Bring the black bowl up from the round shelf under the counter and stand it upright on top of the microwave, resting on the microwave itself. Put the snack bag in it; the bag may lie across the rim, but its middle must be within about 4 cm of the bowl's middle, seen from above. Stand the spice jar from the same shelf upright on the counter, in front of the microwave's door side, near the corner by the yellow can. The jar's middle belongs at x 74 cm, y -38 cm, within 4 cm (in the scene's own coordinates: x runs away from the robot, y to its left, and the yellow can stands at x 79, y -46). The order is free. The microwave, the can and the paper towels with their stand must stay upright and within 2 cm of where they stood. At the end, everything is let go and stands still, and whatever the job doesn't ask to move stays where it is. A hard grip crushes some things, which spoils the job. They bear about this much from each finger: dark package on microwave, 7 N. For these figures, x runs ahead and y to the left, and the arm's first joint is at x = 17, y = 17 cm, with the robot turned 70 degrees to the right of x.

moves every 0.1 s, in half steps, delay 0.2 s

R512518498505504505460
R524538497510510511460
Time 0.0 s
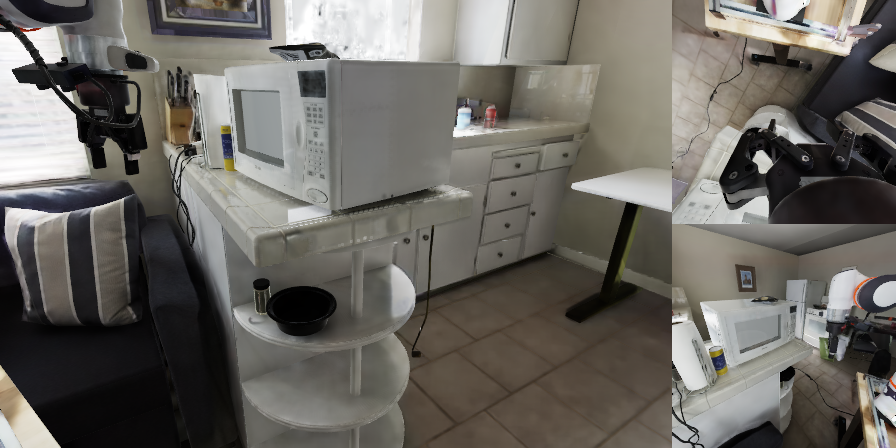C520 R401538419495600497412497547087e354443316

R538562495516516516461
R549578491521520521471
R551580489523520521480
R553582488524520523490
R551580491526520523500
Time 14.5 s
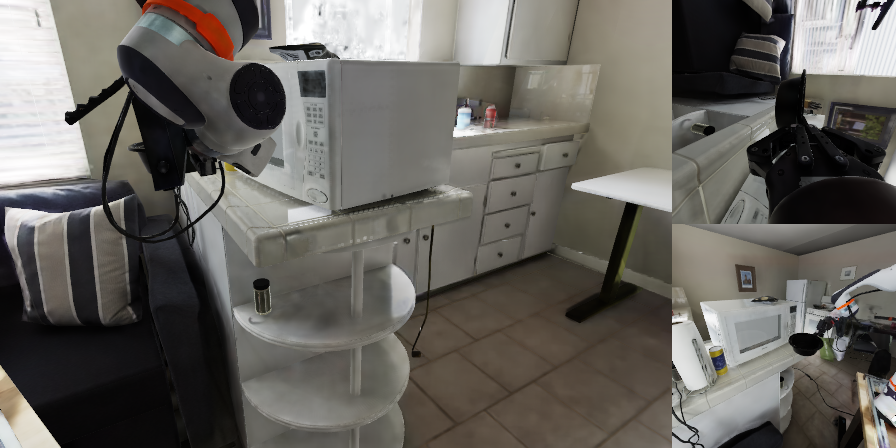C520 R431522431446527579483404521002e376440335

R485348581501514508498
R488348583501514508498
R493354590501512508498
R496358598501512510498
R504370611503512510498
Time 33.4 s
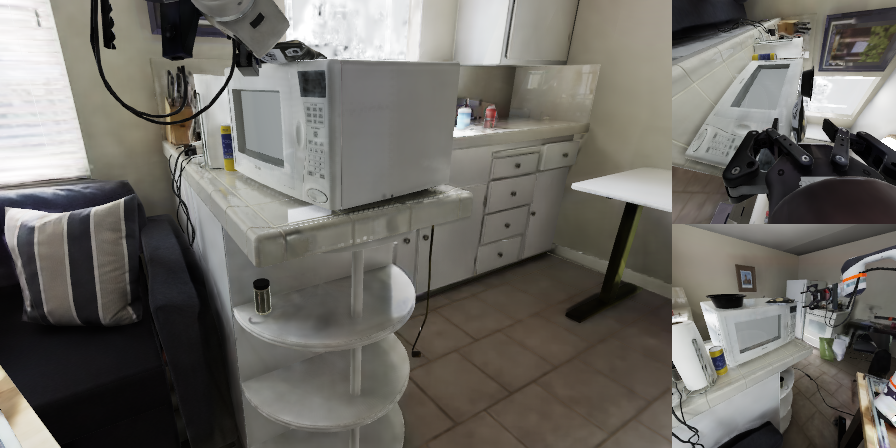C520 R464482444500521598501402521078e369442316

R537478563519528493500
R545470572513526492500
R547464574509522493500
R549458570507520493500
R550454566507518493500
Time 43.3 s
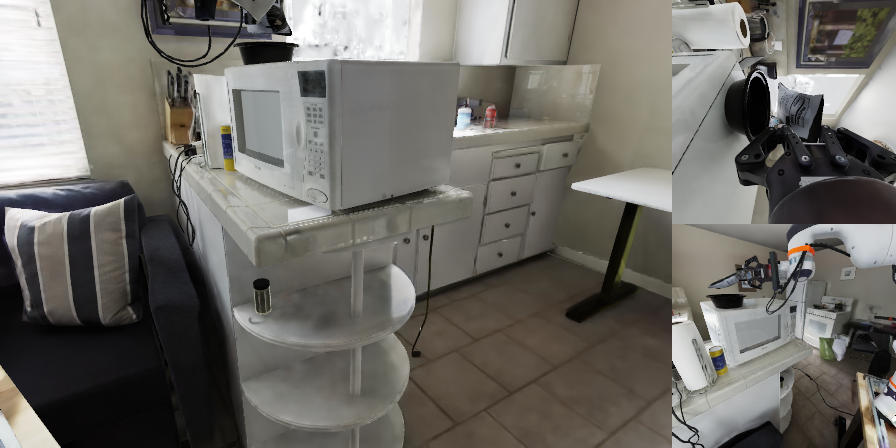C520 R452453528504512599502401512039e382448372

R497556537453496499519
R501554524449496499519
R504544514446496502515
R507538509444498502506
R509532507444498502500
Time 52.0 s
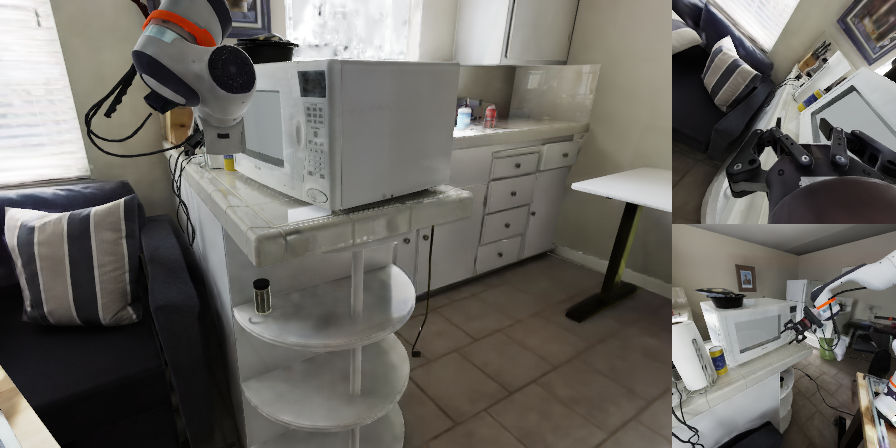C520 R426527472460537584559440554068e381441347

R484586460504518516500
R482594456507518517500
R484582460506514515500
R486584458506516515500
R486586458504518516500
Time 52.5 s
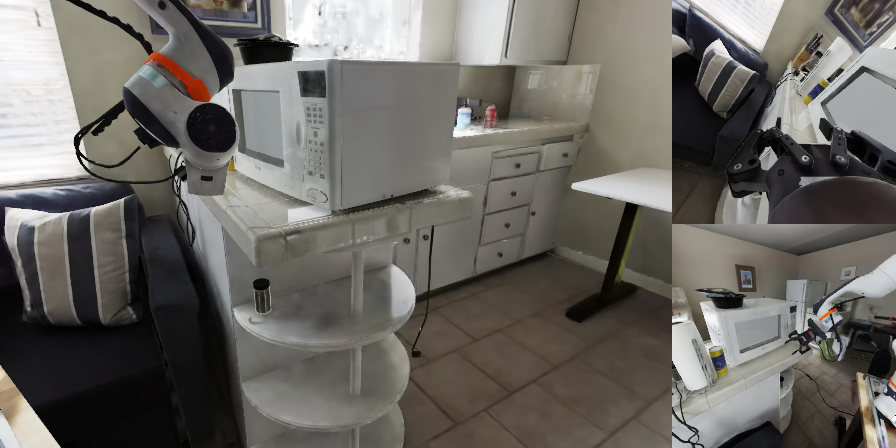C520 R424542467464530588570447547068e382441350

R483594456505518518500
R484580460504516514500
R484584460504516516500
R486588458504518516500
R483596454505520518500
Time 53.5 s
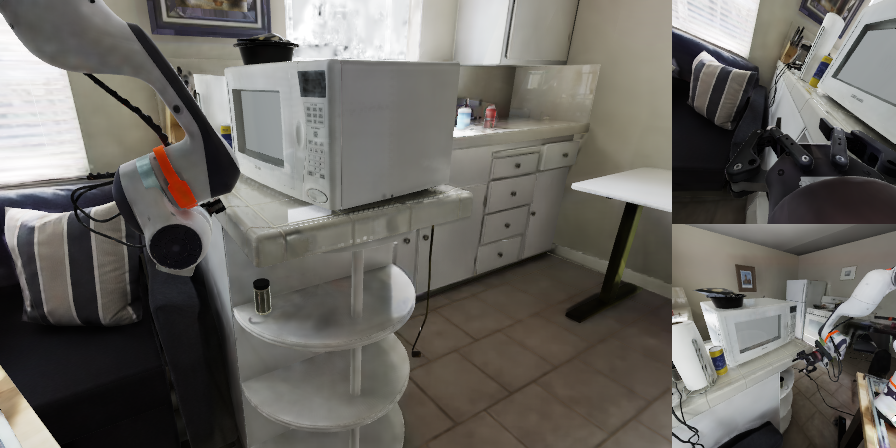C520 R419569457473517595587463531068e389450371

R484592462500516514500
R491596463500518516500
R493602465503520518500
R495588468502518514500
R502596473500516514500
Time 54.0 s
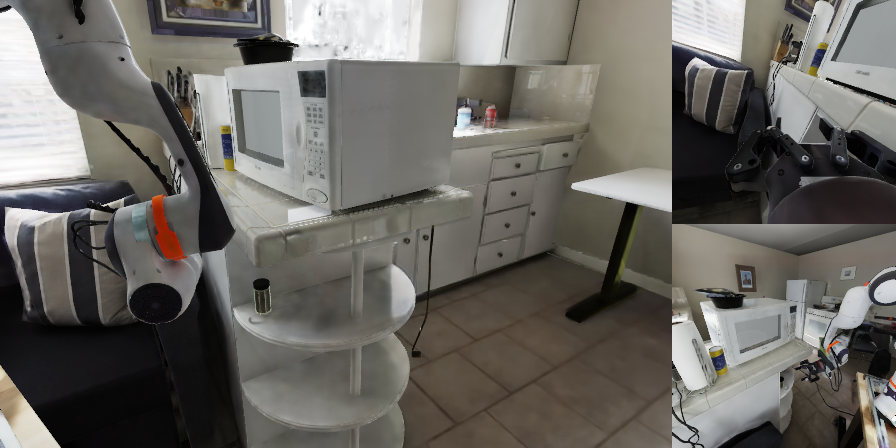C520 R417583452480512597594473523068e396460384

R511598478500518516500
R518604483501518518500
R514590484500516516500
R525592488500522514500
R534592495500528514500
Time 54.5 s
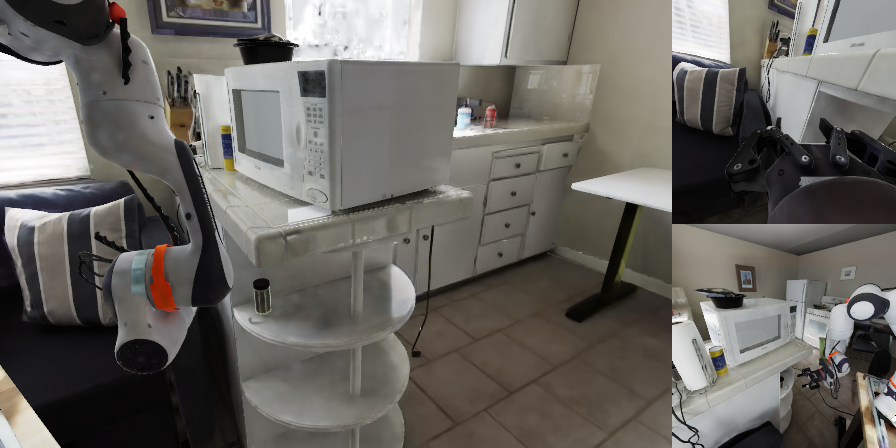C520 R418598449487507599598483514068e405475394

R540594500498532514500
R549594505498536514500
R558590508496538515500
R560584509496538515500
R560576511496538513500
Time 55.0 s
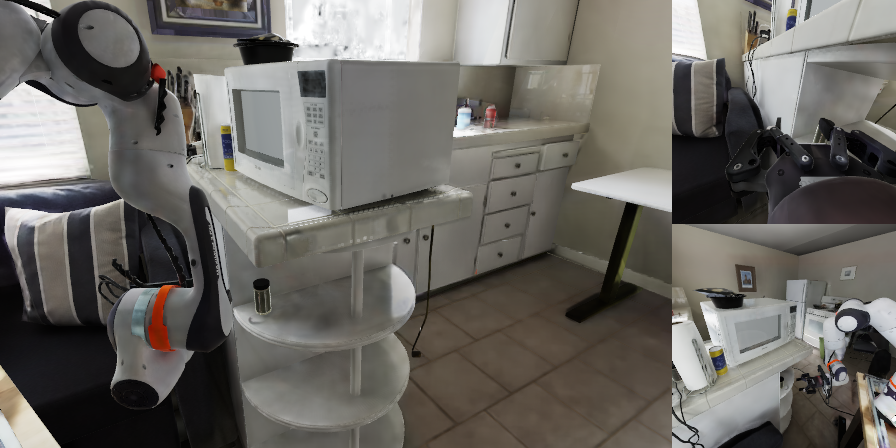C520 R426613450503506600599490498068e413490398

R556568512496534513500
R550562511494530511500e543532474
R542556508492526511500e544522467
R537548505490522512500
R526538498489518508500
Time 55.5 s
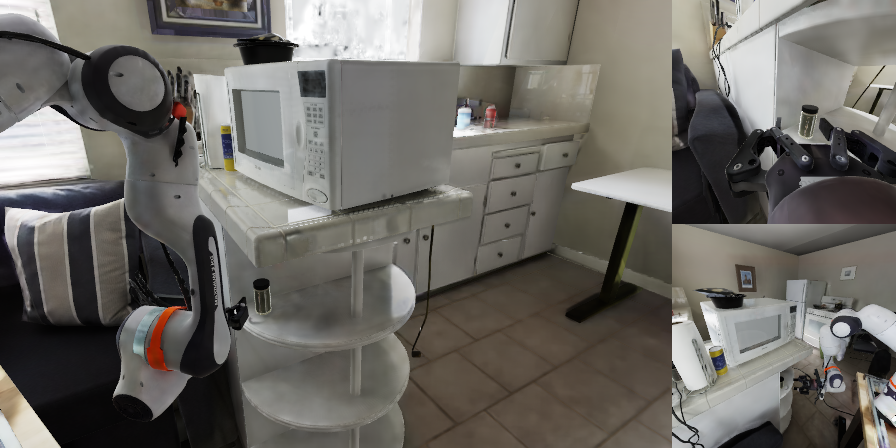C520 R437622454521503598598496479068e419500397

R516534496489514506500e532504469
R508534497489512506500e532502467
R508534497489512506500
R507532495488512504500
R505532495488510504500
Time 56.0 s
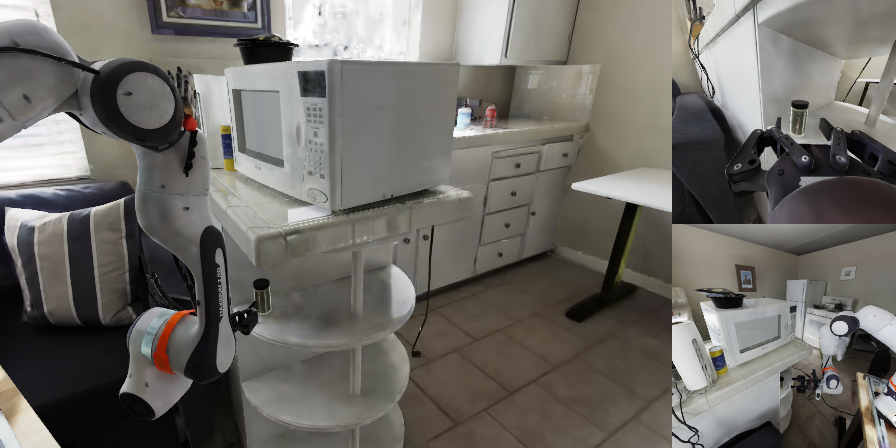C520 R443626456530503595596500470068e425503393

R504532497486510504500e529504465
R498532498486510504500e533502463
R495526495488508504500
R492522489488504502500
R484522488488502502500
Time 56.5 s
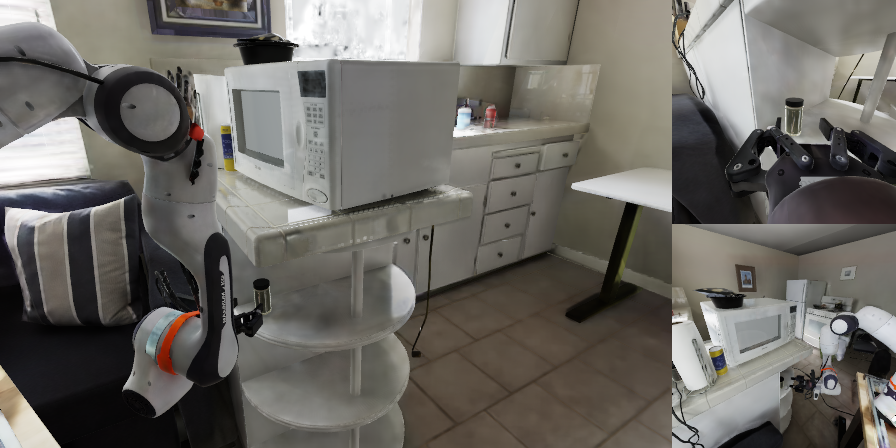C520 R446627457535504594594501465068e428505390

R478522491488498502500
R477520493488498502500
R481516495490498501500
R487508492492500501500
R493502491
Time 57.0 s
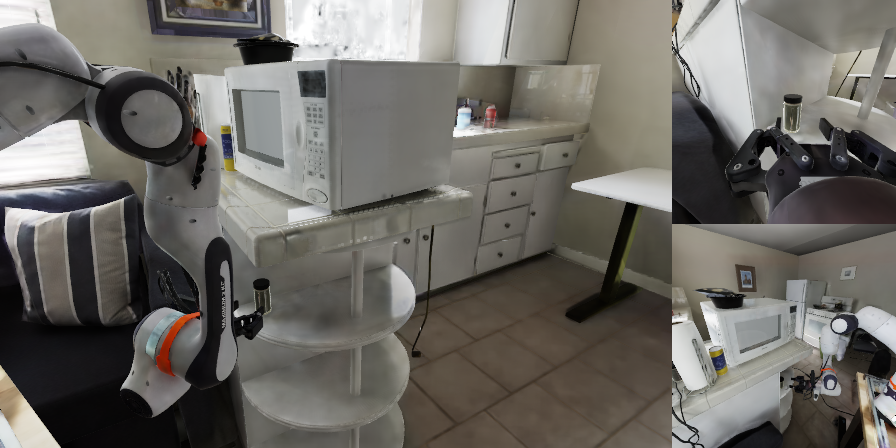C520 R446630457536506593593501464068e430505387

R497498492
R499494496
R500492500
R500492502
R500492502
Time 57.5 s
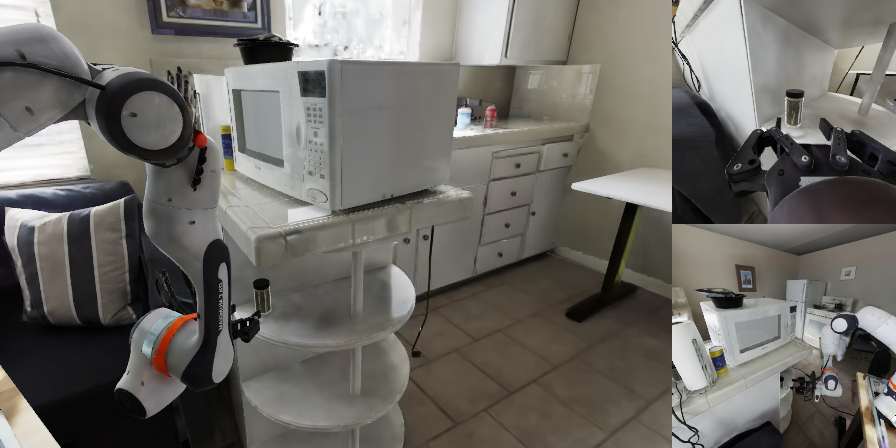C520 R445631455536509593593500464068e431505387

R500496502
hold
hold
hold
hold
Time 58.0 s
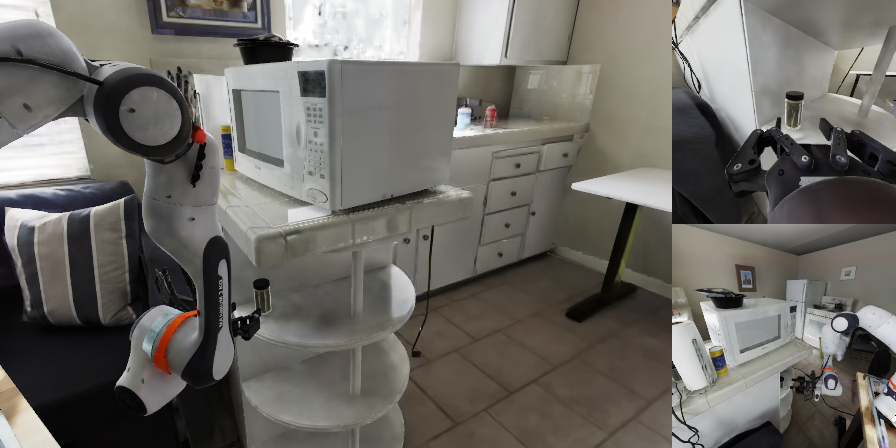C520 R445630456536509593593500464068e431504386

R505502518
R511502537
R518502556
R526504569e507512493
R531506572e511518490
R534510570
R535512558
R533518550
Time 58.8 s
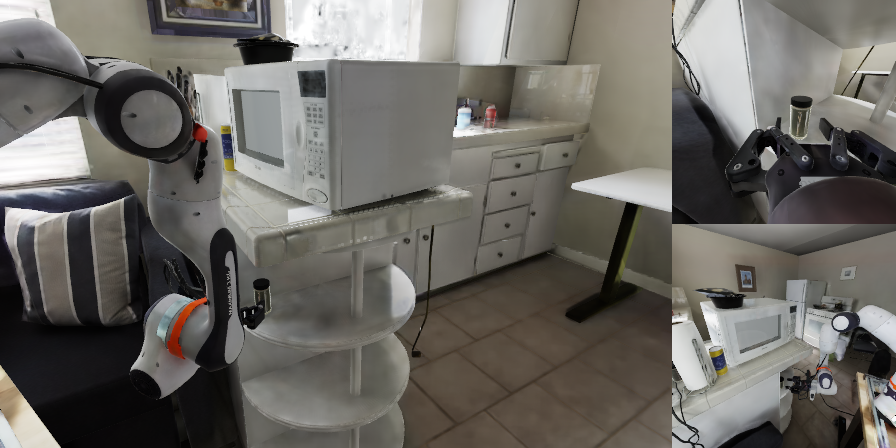C520 R446629466534510594594500466068e431504386

R526522539e518538487
R523526531e522540483
R519524517502506502460
R515524508502504500460
R510522503502504500460
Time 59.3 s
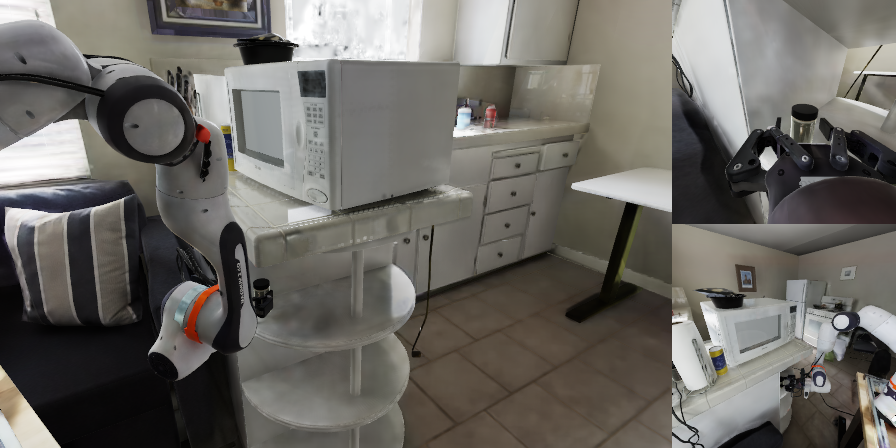C520 R450629474534510593594500465065e432505385

R507520503502502500460
R503518506502502500460
R503518506502502500460
R503516504502502500460
R502516500502502500460
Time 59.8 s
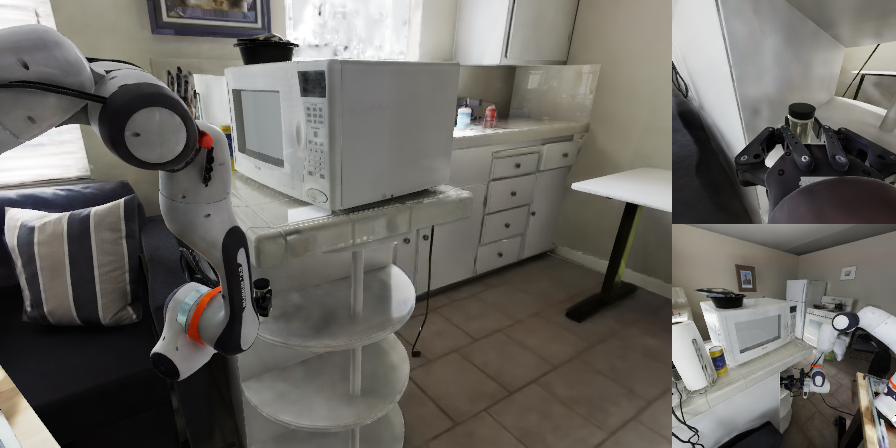C520 R451629474535510593594500465042e433506384

R502516498
R499516496
R499516494
R499516492
R494506485
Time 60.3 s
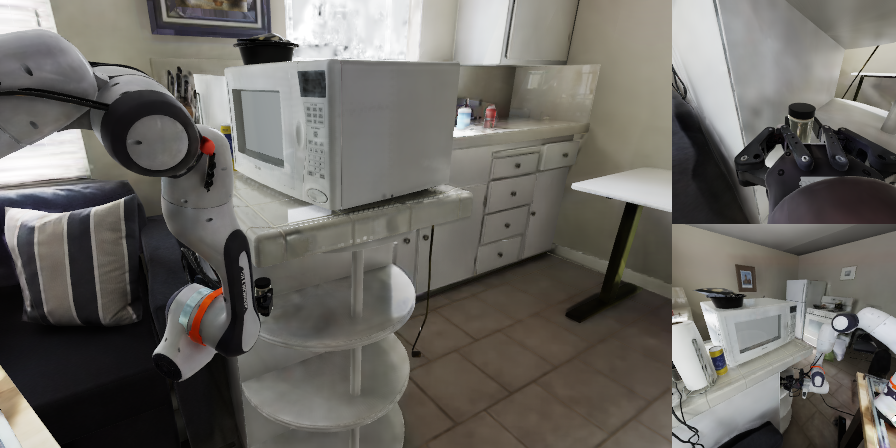C520 R451629476536508593593500464042e434508383

R488496475
R481484464
R475472455e514466468
R478472457e514466468
R485472464
R491472477
R492474487
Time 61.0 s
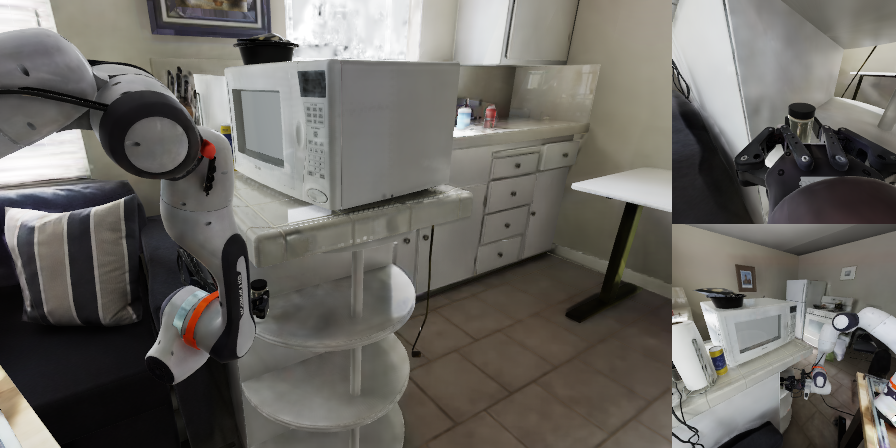C520 R449629472536509593593500464042e435507381

R493474491
R495474495
R499476496
R502484498
R502492498
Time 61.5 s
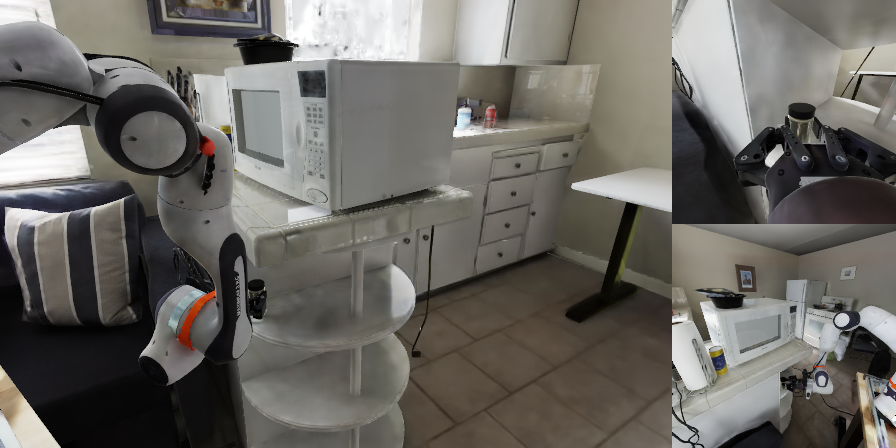C520 R448627470536509593593500464041e436505379

hold
R502506498
R504508499
R504508499
R502508502
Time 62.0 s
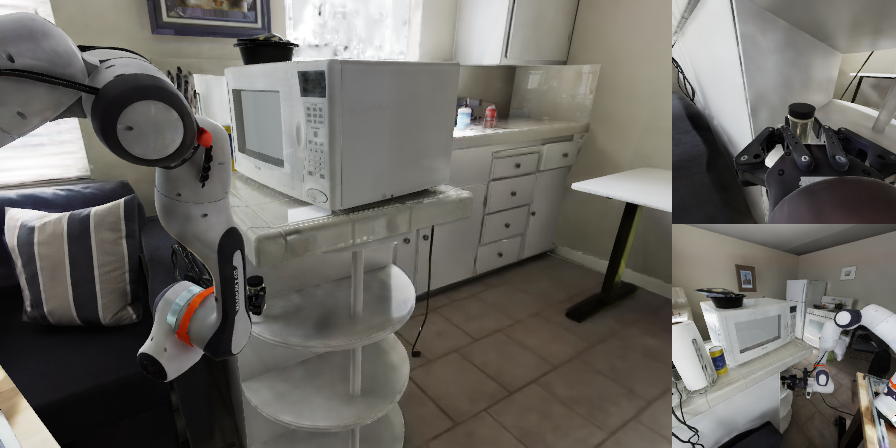C520 R448625470536509593593500464041e435503379

R502508502
R501508504
R501506504
R501506504
R503504504
R503504504
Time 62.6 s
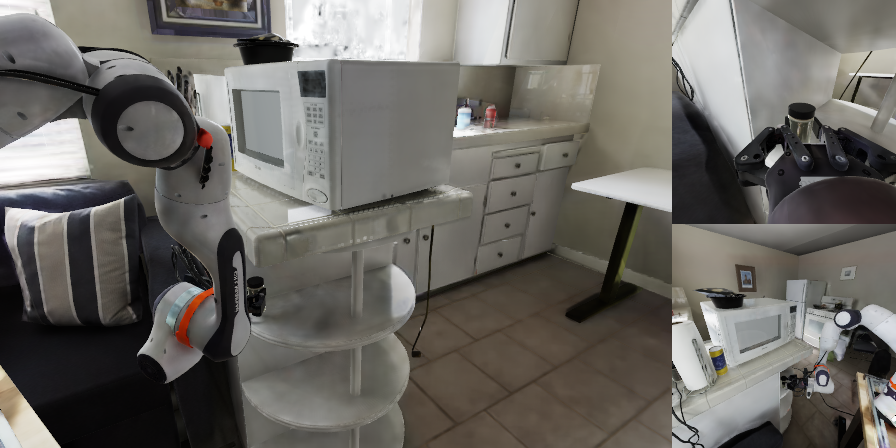C520 R448625469536509593593500464041e435503379

R503502504
hold
hold
hold
hold
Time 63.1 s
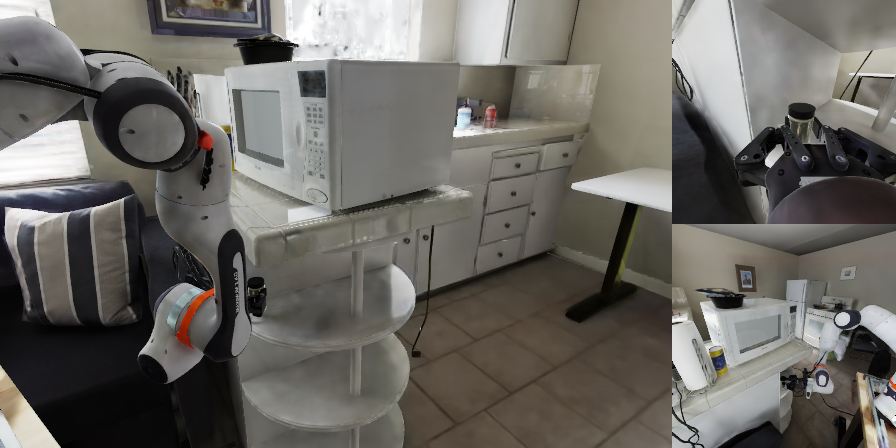C520 R448626470536509593593500464041e435504380

hold
R482492486498492500490
R464484473498486500490
R429458456498474500490
R401432442500466500490
R389398447500462500490
R386374456500462500490
R396352479500466500490
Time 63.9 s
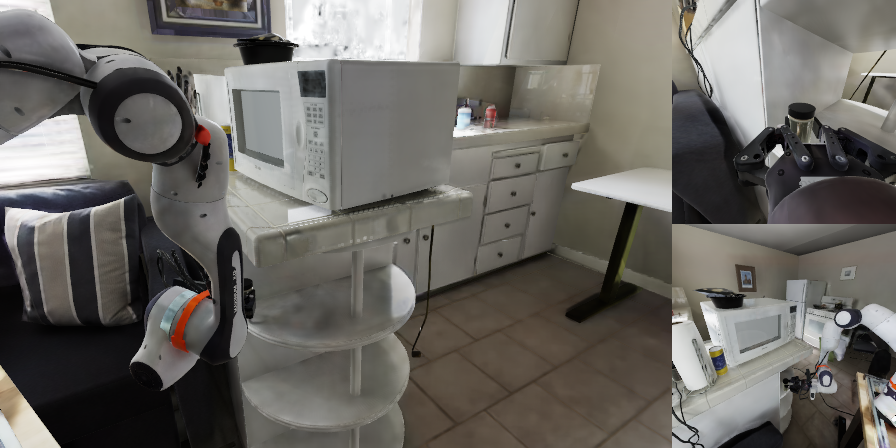C520 R439624466526509596596500474041e434500379

R404340496500468500490
R429376500498476498490
R433380514494474499490
R437380523493472497490
R434366534493468497490
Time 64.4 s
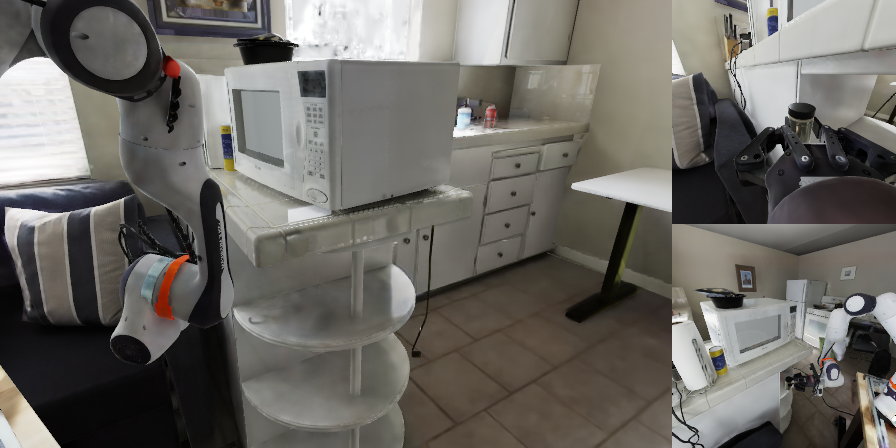C520 R425603465510506599599501490041e427481376

R431356538493466497490
R431352538492466497490
R430354534491468495490
R432358536491468493490
R434362536491468493490
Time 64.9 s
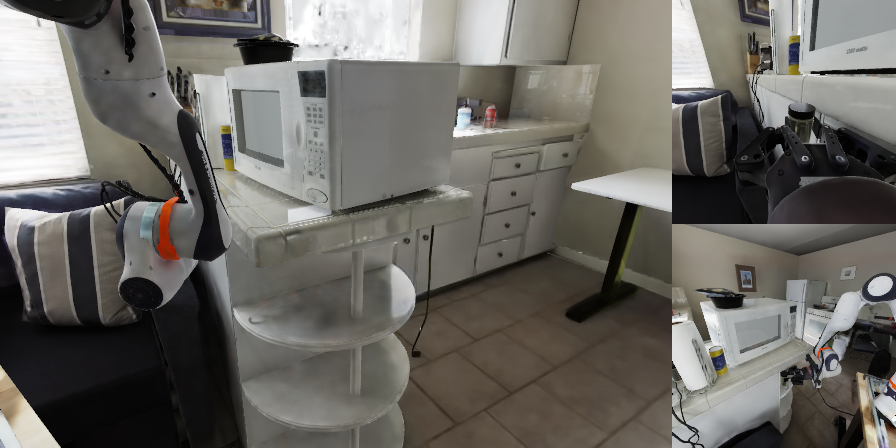C520 R415579476494505600600503506041e413463372

R444372548491468493490
R454382561491470493490
R470406571491480491490
R483430575491488491490
R489450576493494493490
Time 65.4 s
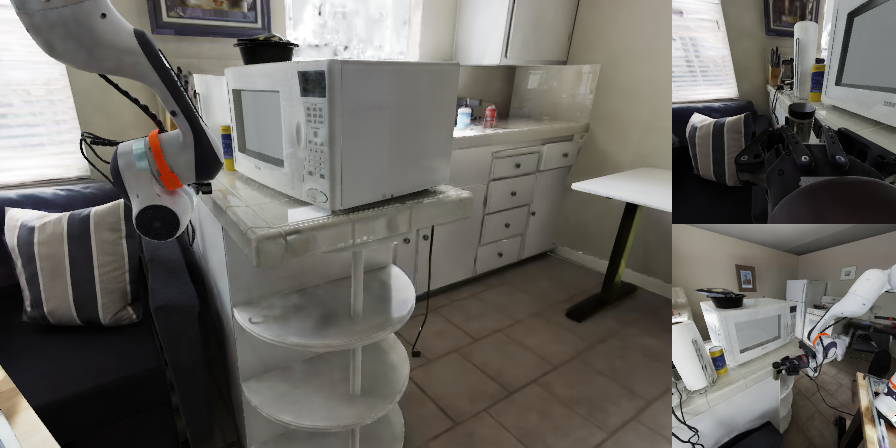C520 R405554488476505597597503524041e396450367

R497474551493496495490
R508484557493502495490
R516492568493506495490
R519492586493508495490
R514498571495506497490
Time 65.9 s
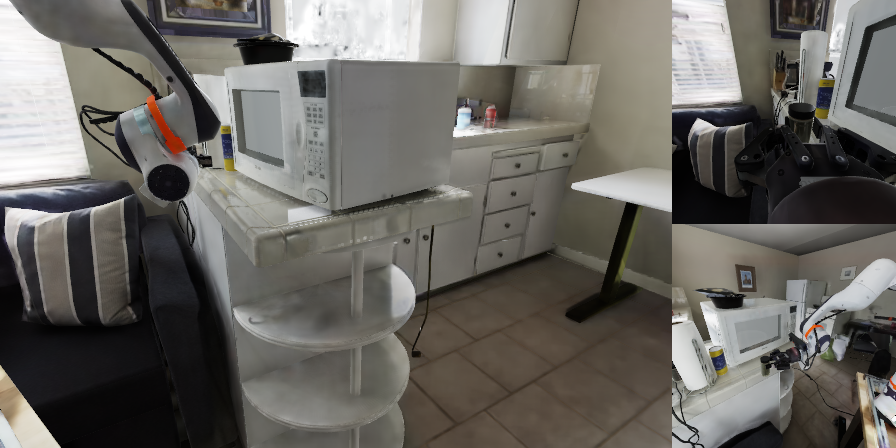C520 R402544500473506596596501527041e392449367

R517504576495508497490
R526508581495510497490
R529510589495510497490
R530514599495510495490
R533520602495512493490
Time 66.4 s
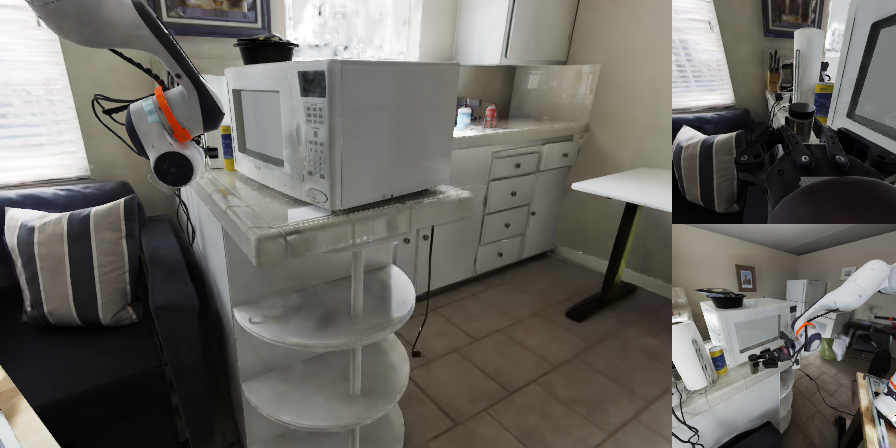C520 R403541515477506597597503523041e395453374

R533532590497510492490
R531540574497508492490
R530550556497506490490
R531556544497506490490
R529552532497506490490
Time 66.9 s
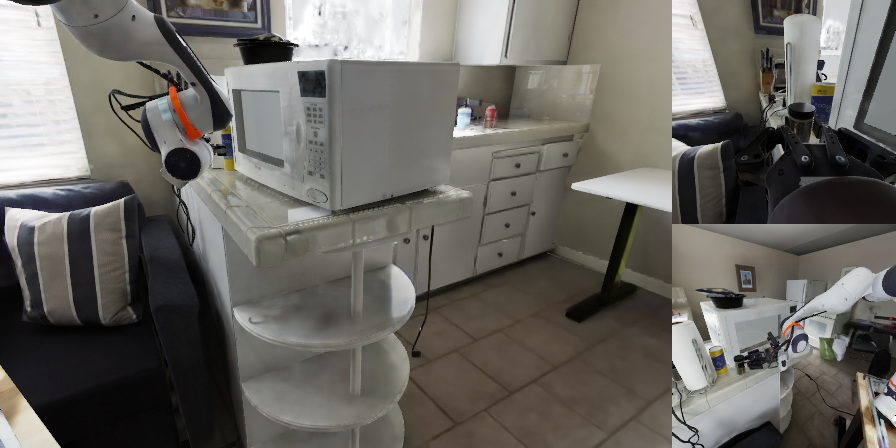C520 R405543529480507598598504520041e399460382

R526548525497504490490
R522532515497504490490
R522520509496504488490
R519510505496504488523
R518508501496502488522
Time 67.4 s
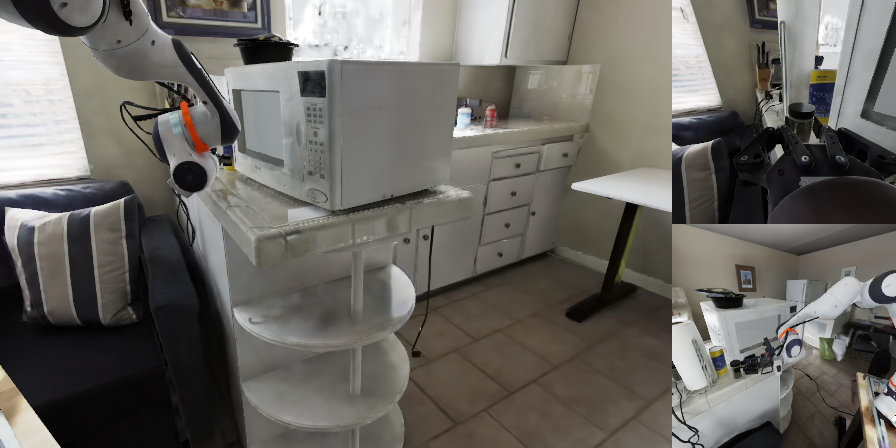C520 R406550533481507598598505519041e403466387

R516508500496502488522
R518510499497502490515
R514508500497502492506
R510506499497502494500
R504504499
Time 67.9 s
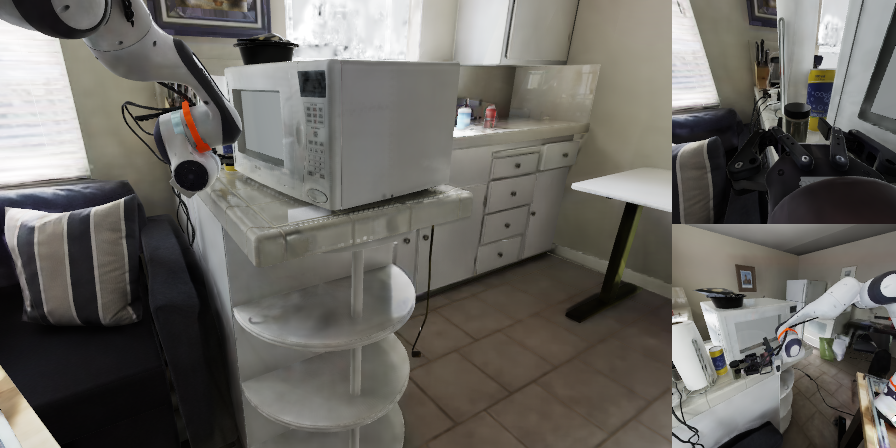C520 R408551534482508598598502518064e403467387

hold
hold
hold
hold
hold
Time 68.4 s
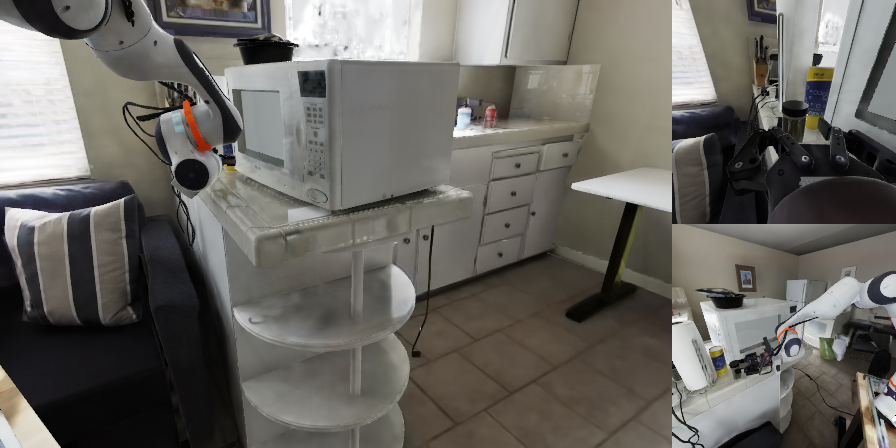C520 R409551534483509598598500517064e403466387

R502496488
R504492475
R509484448
R511478424
R508474428
R503466421
R495464424504496501500
R491464425505496503500
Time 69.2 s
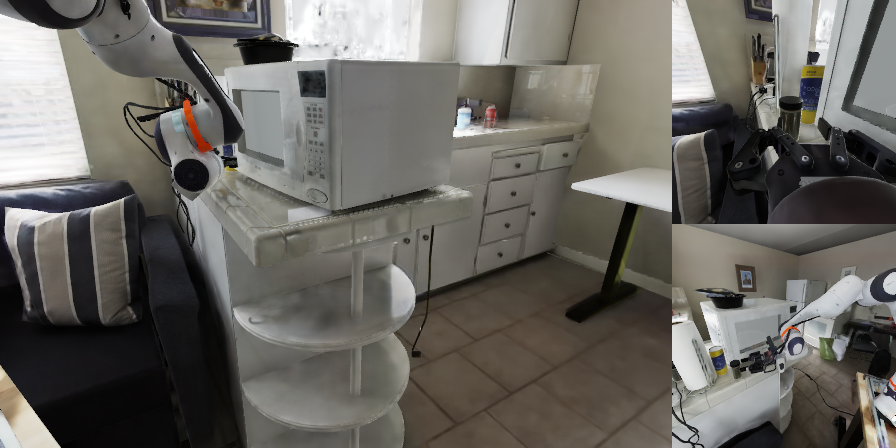C520 R412552528485511598599500516064e403464384

R490466429505496503500
R489468437505496503500
R488472447505494505500
R487474453503494506500
R488476457503494506500
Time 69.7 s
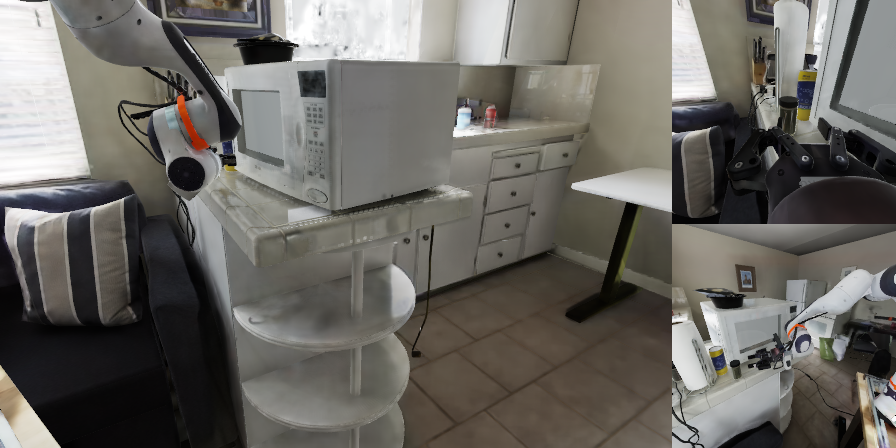C520 R414549519485511598599498515064e401458378

R488476457503494506500
R486476458503494506500
R486476458503494506500
R484476462503494508500
R485478468503494508500
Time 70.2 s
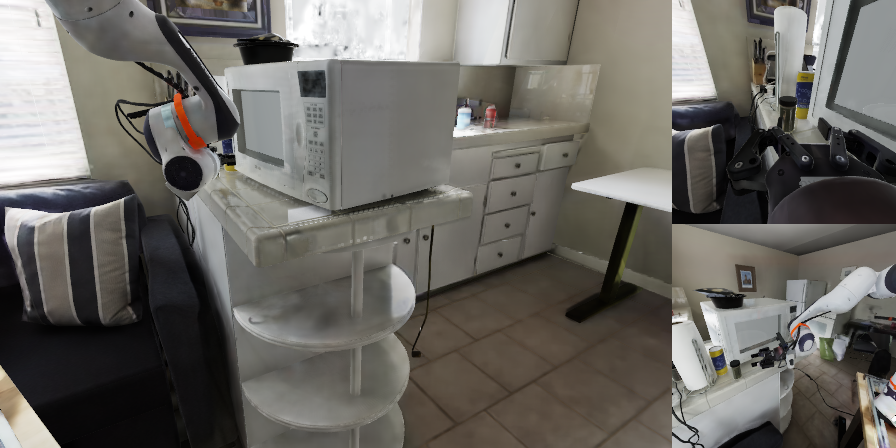C520 R414548516486511598599498515064e400456376

R484478474505494507500
R484480476505492505500
R485482478503494506500
R485482478503494506500
R487484482503494506500
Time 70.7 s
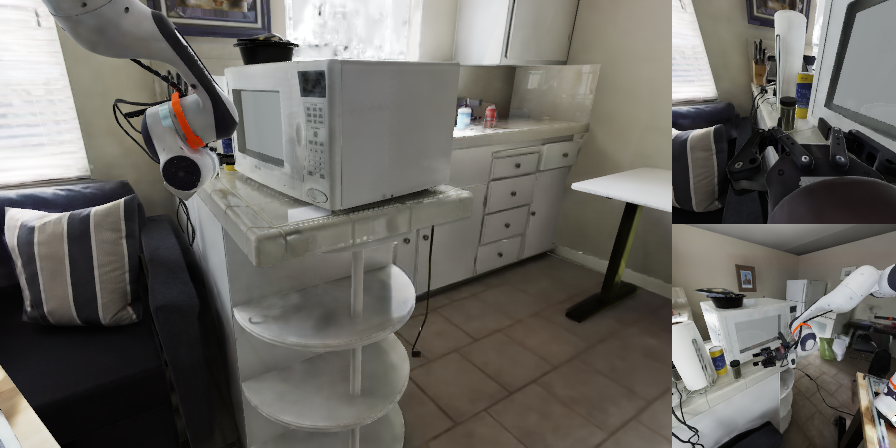C520 R414547514486511598599498515064e399455375

R490488485
R495494493
hold
hold
R501502504
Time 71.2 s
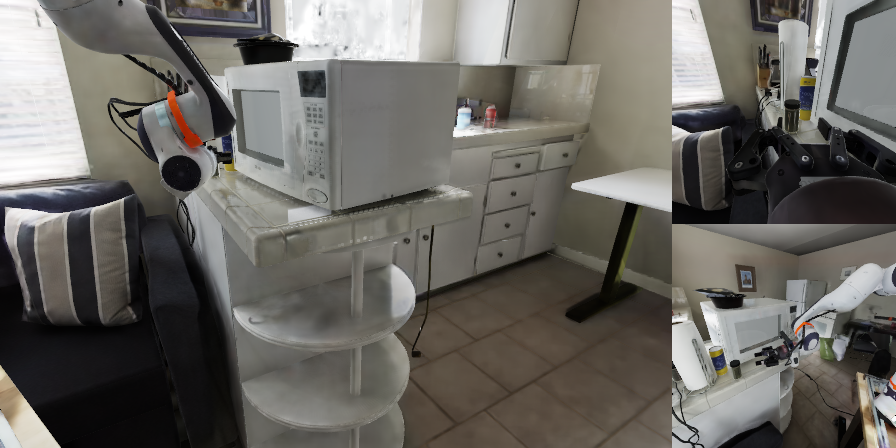C520 R412545511483509598598501517064e398453373

R503502504
R503502504
R503502504
R503502504
R503502504
R503502504
R503502504
R503502504
R503502504
R503502504
R503502504
R503502504
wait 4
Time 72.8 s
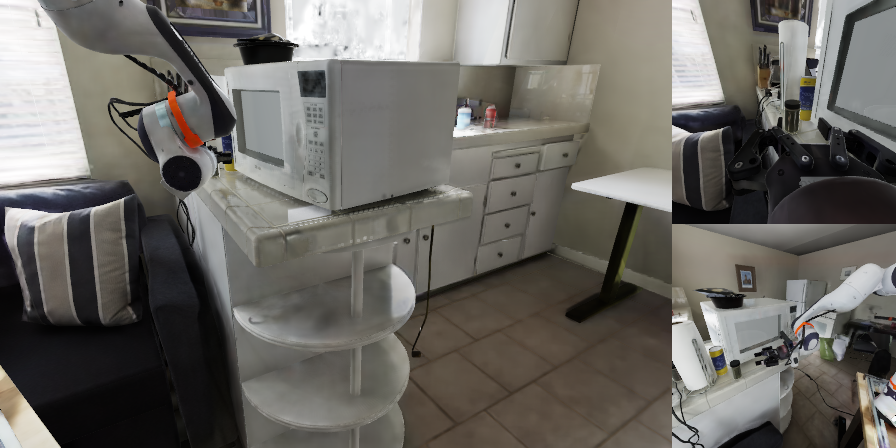C520 R412545512482509598598501518064e398453373

hold
hold
hold
hold
hold
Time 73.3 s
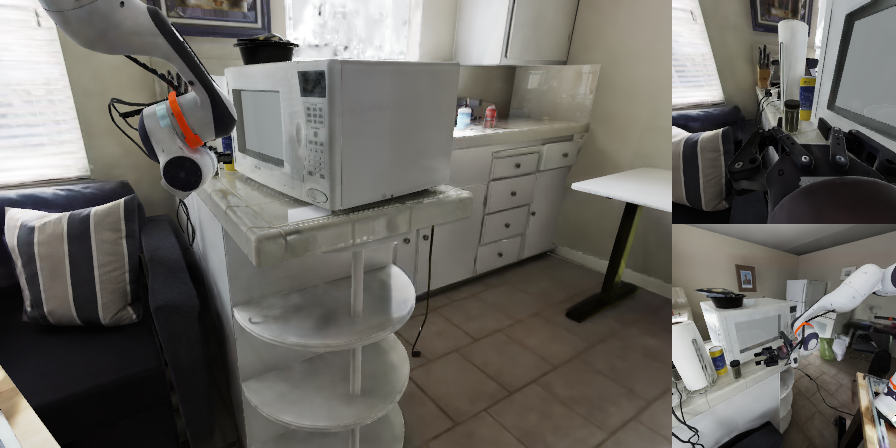C520 R413545512482509598598501518064e398454373

hold
hold
hold
hold
hold
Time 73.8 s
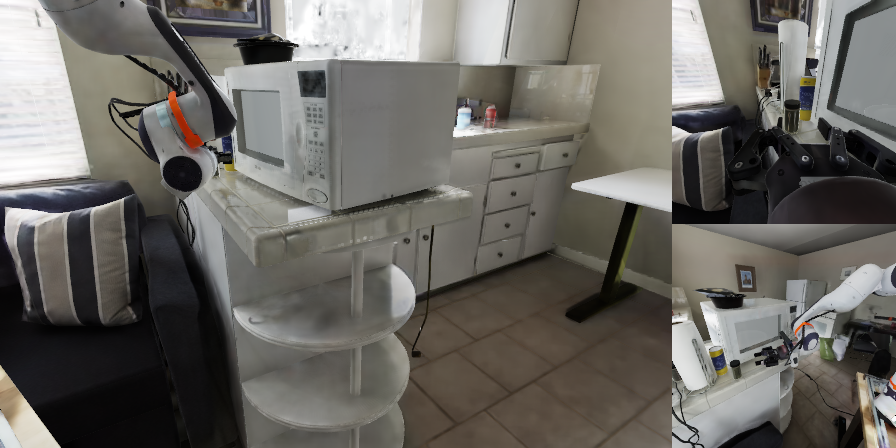C520 R413545512482509598598501518064e398454373

hold
hold
hold
hold
hold
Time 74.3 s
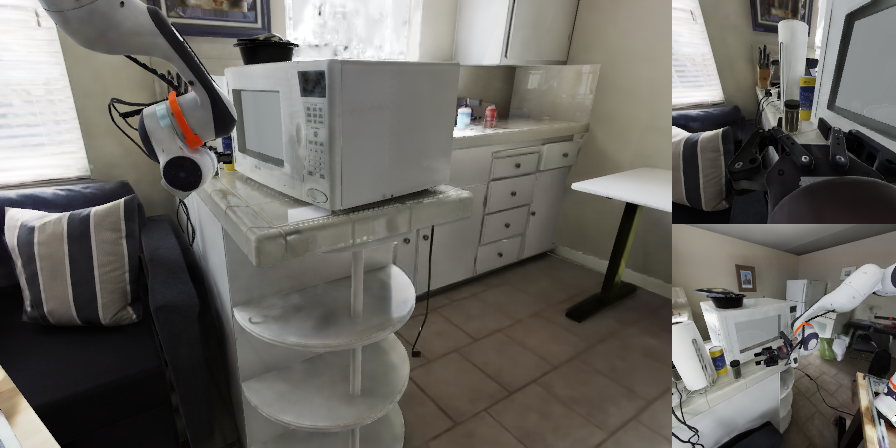C520 R413545512482509598598501518064e398454373

done
